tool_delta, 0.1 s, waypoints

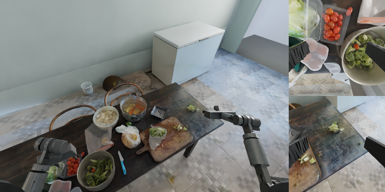R 499 825 650, -1 68 73, 100 1 1, 96. L -480 888 311, -4 99 9, 89 0 45, 96. Base. Camera 1090, 0 71 71, 100 0 0

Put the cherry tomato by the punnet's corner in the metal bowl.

R500500500 L500500500500500500500 B515499493
